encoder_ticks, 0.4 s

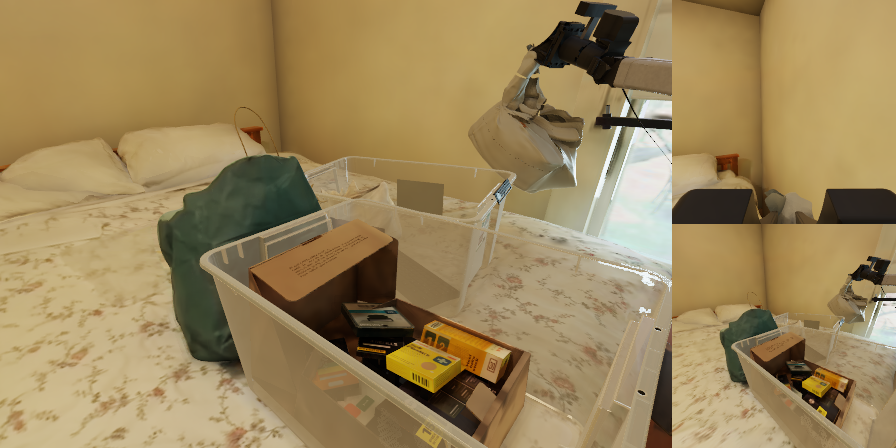R joints -37 121 124 15 -15 6, 536 -339 461, 89 -33 31, -35 -94 -1, 11. Camera 107 766 449, 67 -61 -42, -67 -74 0
1629,3419,3464,2216,1873,2112,11

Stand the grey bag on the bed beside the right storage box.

1621,3455,3435,2197,1857,2094,0
